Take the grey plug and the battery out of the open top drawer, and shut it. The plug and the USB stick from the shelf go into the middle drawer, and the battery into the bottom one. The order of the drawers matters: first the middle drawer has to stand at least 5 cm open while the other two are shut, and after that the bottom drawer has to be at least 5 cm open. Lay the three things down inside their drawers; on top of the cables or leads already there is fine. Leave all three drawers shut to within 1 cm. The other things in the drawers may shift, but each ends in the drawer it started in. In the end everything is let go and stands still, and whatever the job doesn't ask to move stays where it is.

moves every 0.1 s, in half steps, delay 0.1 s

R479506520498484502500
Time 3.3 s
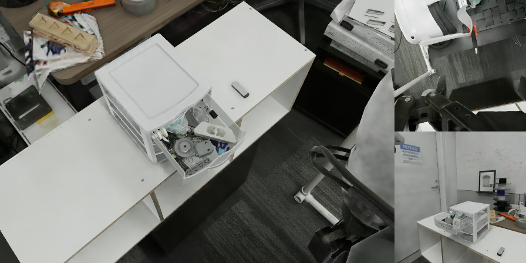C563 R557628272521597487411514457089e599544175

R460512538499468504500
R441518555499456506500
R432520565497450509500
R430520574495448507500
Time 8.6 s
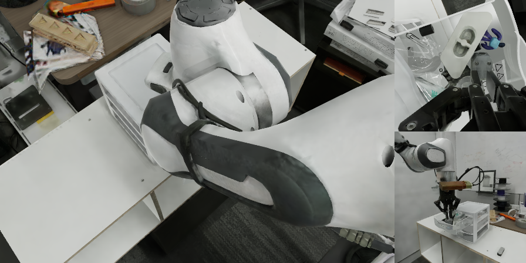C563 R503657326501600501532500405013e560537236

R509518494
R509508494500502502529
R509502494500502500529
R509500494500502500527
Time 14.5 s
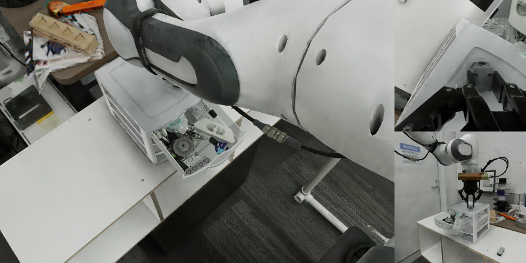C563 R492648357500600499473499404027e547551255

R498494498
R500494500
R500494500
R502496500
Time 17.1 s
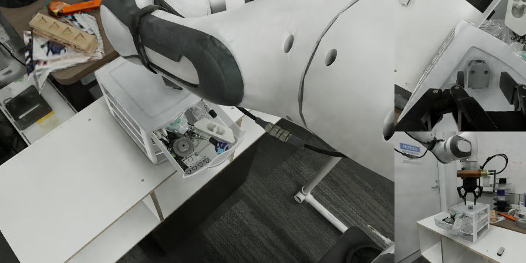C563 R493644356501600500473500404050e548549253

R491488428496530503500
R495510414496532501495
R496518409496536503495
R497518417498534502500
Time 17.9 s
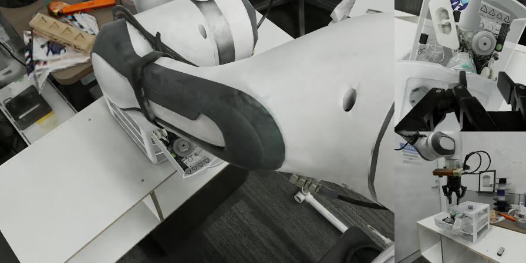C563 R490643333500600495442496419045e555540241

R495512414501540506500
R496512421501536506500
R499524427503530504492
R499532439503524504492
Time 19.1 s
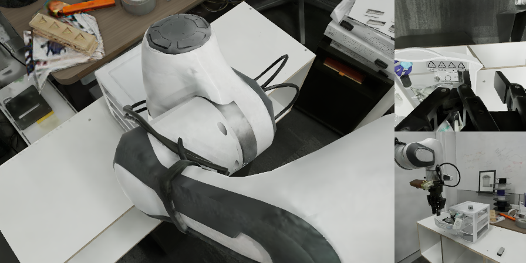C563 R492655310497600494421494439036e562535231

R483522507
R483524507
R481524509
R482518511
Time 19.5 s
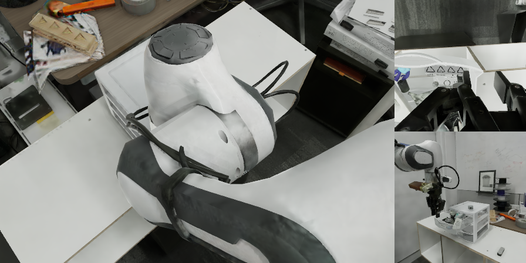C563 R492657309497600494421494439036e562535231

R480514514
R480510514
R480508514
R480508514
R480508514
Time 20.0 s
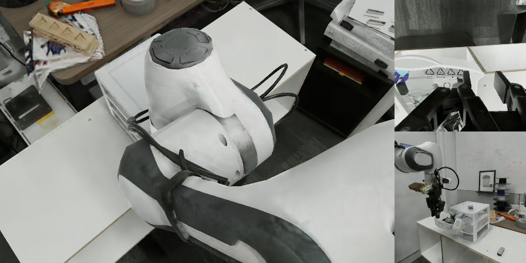C563 R492658308497600494421494439036e562535231

R482508511
R486504511
R490502510
R495498507
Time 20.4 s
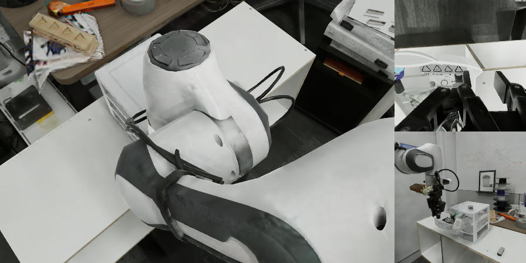C563 R490659309496600495421493439036e560536232

R499498504
hold
R504498497
R504498497
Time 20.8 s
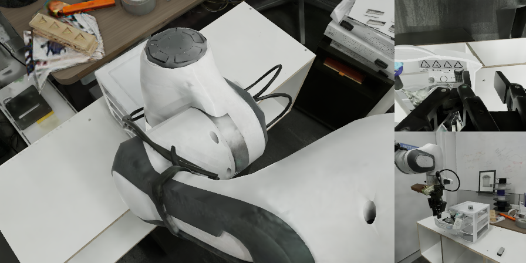C563 R489659310495600495421493440036e559536233

R504498497
R504498497
R504498497
R504498497
R504498497
R504498497
R499510496
R495520495
R495528495
R495532497
R496532501
R497532505
R507524507
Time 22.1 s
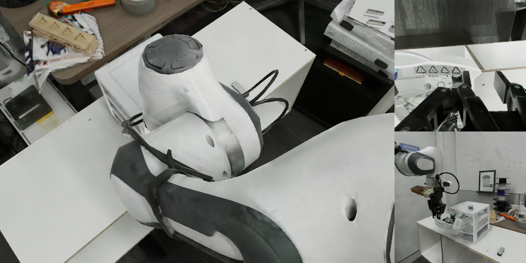C563 R489662309496600494420493440036e558537234

R516518507
R524512510
R528508511
R522506510
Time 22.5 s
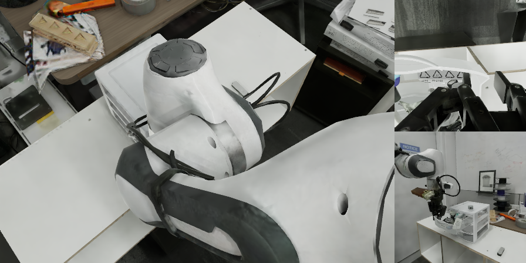C563 R491664310497600493420493440036e558537234

R515504505
R510472500
R506442499
R509420503504496501500
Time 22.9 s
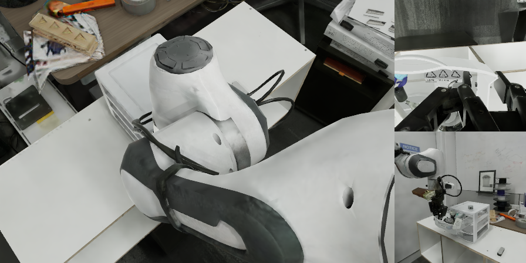C563 R492664311496600494420493440036e559537234

R513408504504494499500
R525434514506484497495
R534464522507478495495
R539490525507474493495
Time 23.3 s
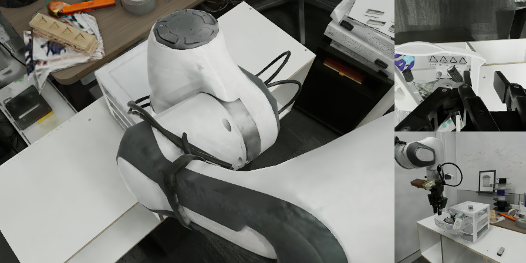C563 R492653312495600495423493437033e563535231

R534502520505480493500
R529506517505482493500
R526506518505484493500
R526508518505484493500
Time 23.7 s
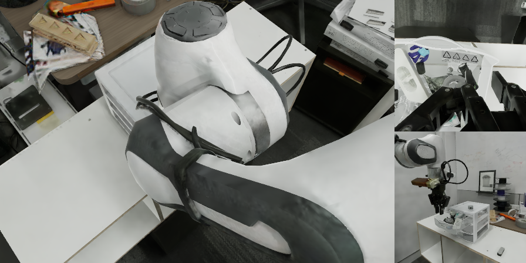C563 R495652314497600497429496430030e564535230

R526510520505484493500
R526512520505484493500
R526512520505484493500
R521510517505486495500
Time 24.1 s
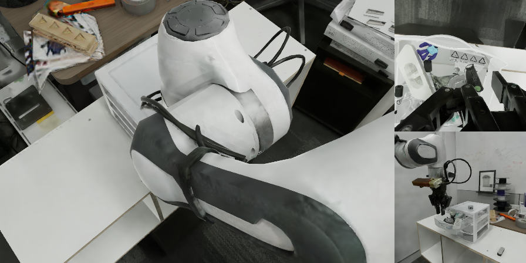C563 R498652316499600498434498425030e564535231

R517508515503490495500
R512508512503494495500
R510508510503496495500
R510508510504496497500
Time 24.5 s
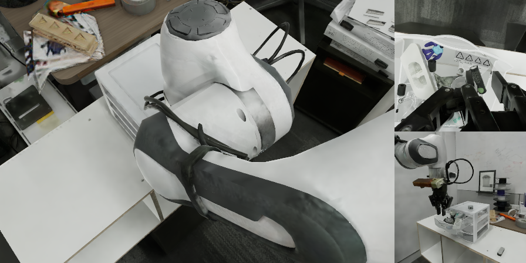C563 R499653317499600498436498423030e564535231

R510506510
R508506509
R503504508
R499502504
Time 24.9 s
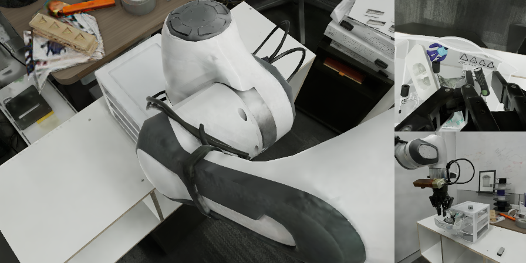C563 R500653318501600499437500422030e564535231

hold
hold
hold
hold
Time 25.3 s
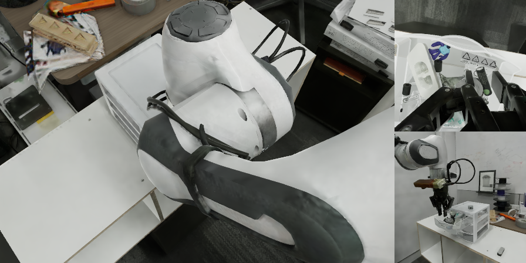C563 R500654318501600500438500422030e564535232

hold
hold
hold
hold
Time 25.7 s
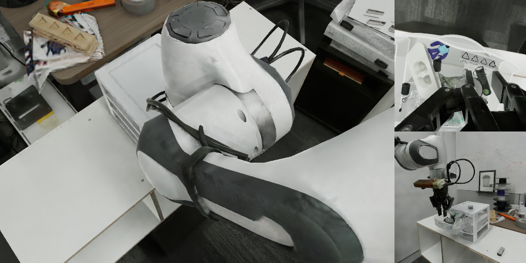C563 R500654318501600500438500422030e564535231

R496514499496502503500
R491528497493504505500
R487540496491504508500
R483548497487504508500
R486546499491504506500
R488542502493502505500
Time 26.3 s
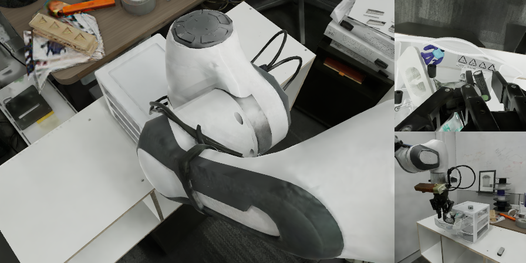C563 R499659317498600497437496423030e562536233

R491536504
R492532503
R492520503
R494512501
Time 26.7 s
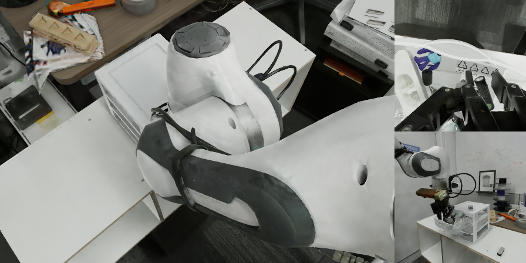C563 R498664317498600495437495423030e559537236

R494504501498502502470
R494502501498502502470
R496502499496502503472
R496504499496502503481
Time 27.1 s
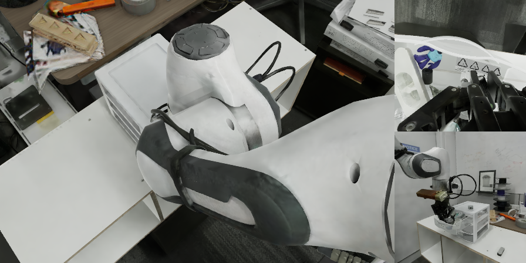C563 R498665318498600496437495423019e558538236

R498504498496502503483
R498504498498502502483
R498504498498500500483
R498504498
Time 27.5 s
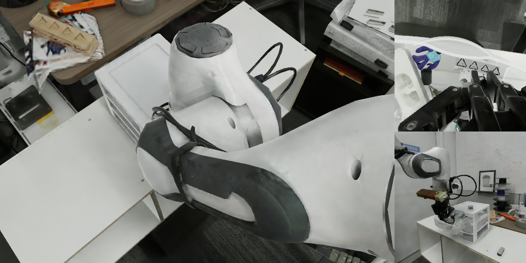C563 R498665318497600495436494423016e558538236

R498504498
R498504498
R498504498
R500488498
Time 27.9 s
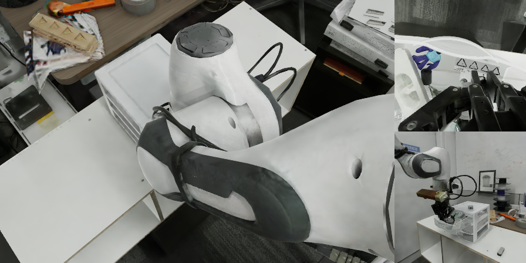C563 R498665318496600495436493423016e558538237

R501470496
R502430498502510498490
R502388500505518495490
R504354501509528492490
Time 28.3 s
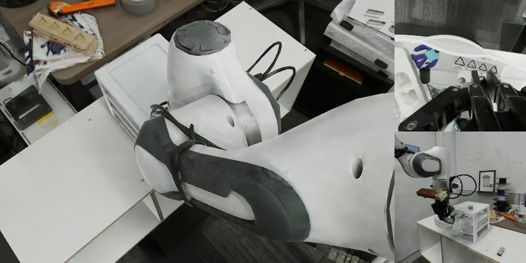C563 R497663317497600494435493424016e559537236

R506332499510532490490
R494368521509526492490
R481410544507520493490
R482454548505514493490
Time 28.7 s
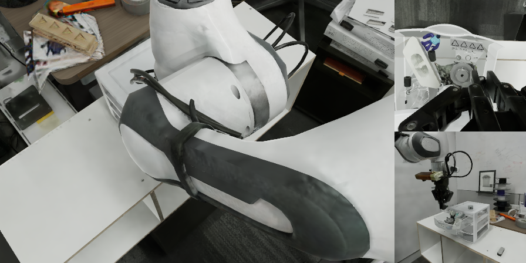C563 R495644319498600497427497432016e563535232

R474484561505510493490
R469500575503508493490
R466504581503508493490
R462502584501508494490
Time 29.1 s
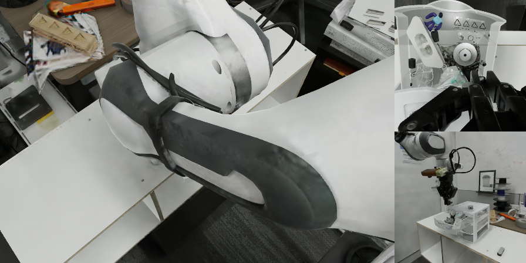C563 R490642327499600499425498434016e559537236

R460500580501508496490
R462496572499508496490
R467492563499506496490
R478486545
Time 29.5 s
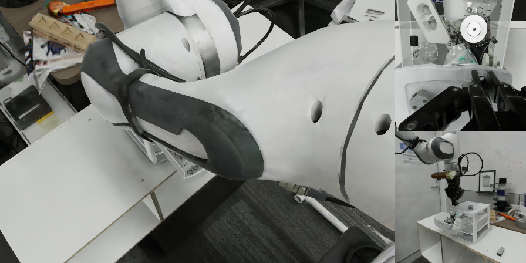C563 R485645336500600499424499435016e552542243

R486490533
R490492524
R493494518
R495494515
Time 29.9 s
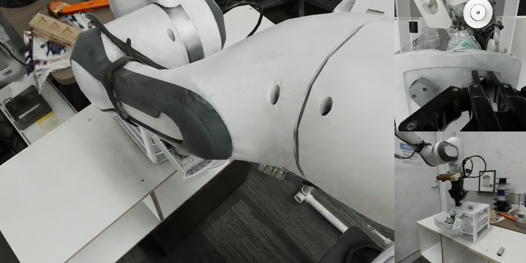C563 R482648342501600499423500436016e547546247

R495494515
R495494515
R496498513
R498500511
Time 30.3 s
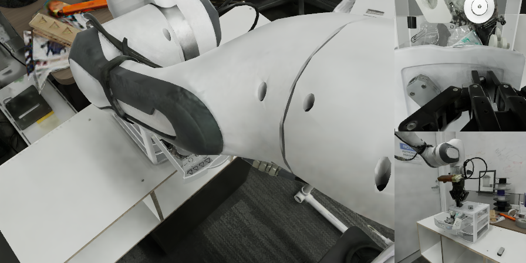C563 R481649343501600499423500436016e546547249

R499500508
R501500508
R501500506
R503500506
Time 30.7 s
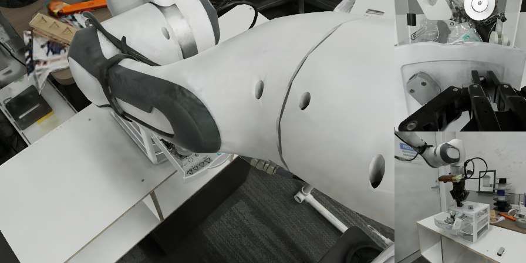C563 R480649344500600499423500436016e546548249

R503500504
R503500504
R503500504
R505500503
R504500501
R504500501
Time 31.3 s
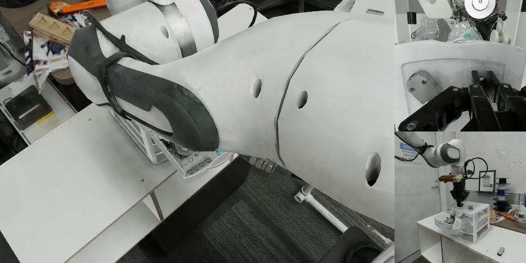C563 R480649344501600499423500436016e546548250

R504500501
R504500501
R504500501
R504500499502502500514
R504498499502502500512
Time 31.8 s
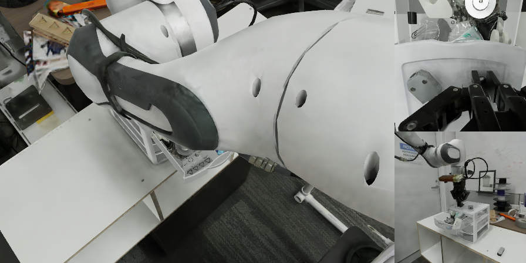C563 R480649344501600499423500437016e545548250

R504498499502502500512
R502496500502500500505
R510466488504500501500
R522444478507500503500
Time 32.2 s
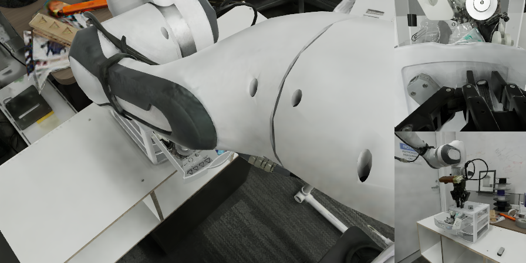C563 R481651344501600498422500437028e545548250

R543448456509500506500
R562458436512500508500
R573476422514498510500
R562484428512498508500
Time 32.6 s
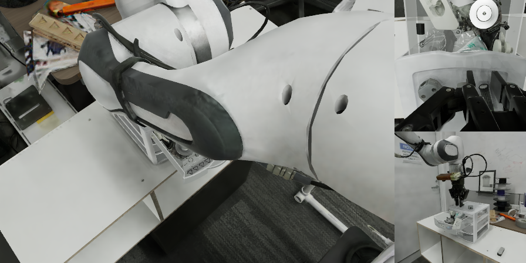C563 R486647342501600502422501438028e550544246

R563490422512498508500
R565492421512500510500
R570494416514500512500
R558490429512500510500
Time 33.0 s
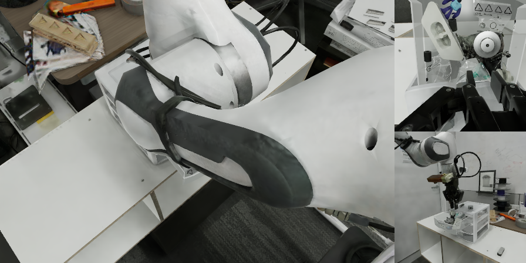C563 R495648333498600506422502437028e559538237

R562490426512498510500
R564488426514498512500
R569492421514498512500
R559490433512500510500
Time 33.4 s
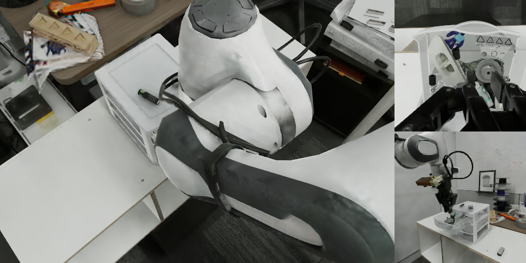C563 R503649325496599511422503437028e568534229

R561490430512500512500
R563492432514500512500
R570496426516498511500
R554494439514498510500
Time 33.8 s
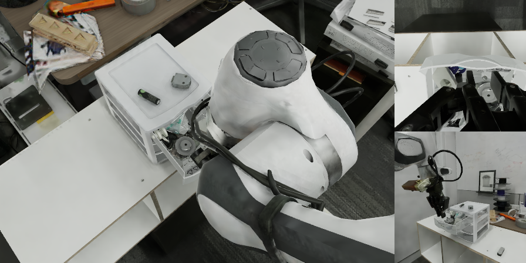C563 R512651316493599515422504438028e577532220

R538514453517498513500
R525534467521498517500
R506544489524498518500
R495544505523500516500
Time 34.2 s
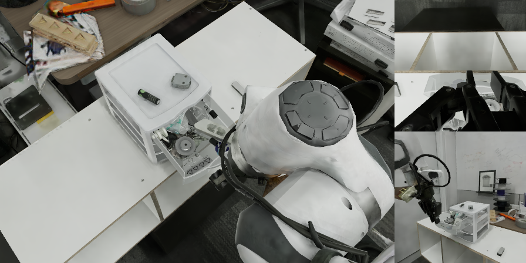C563 R517655310488597522422505437028e583532214

R473524533519500513500
R458510558514500510500
R445498577512500508500
R437492589509500506500
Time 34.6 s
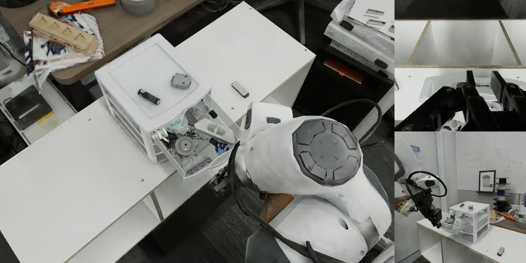C563 R515659313482594530422505438028e579532218

R441492578507500507500
R439492578507498505500
R442492575507496505500
R446492573507496505500
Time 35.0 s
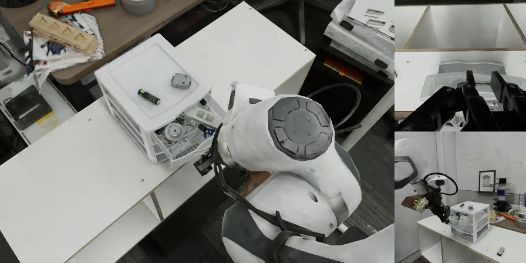C563 R509659321481593532421505439028e573533225

R459492556507496503500
R464492551507496503500
R467492544507496503500
R469490542507496503500
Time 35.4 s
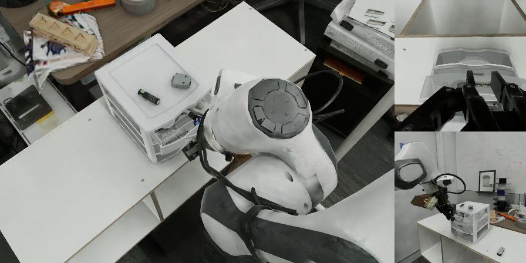C563 R504659329480592534421505439028e568534230

R473488539507496503500
R474488535507496503500
R475488533507496503500
R475488531505496505500
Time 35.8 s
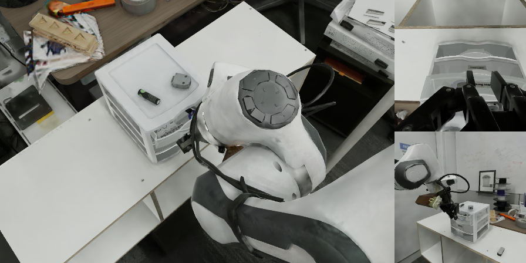C563 R501659333480592535421506439028e565535233

R477488531505496505500
R477488529505496503500
R480488522507496503500
R481488518505496503500
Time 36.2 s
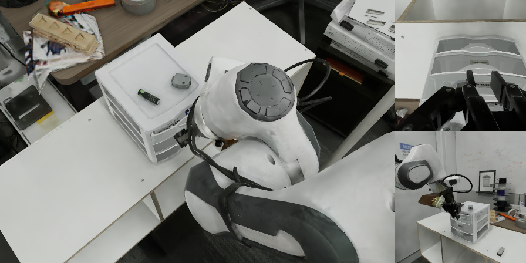C563 R499659336479591535421505439028e563536234

R484488513505496503500
R486488511505496503500
R486488511505496503500
R485488509505496503500
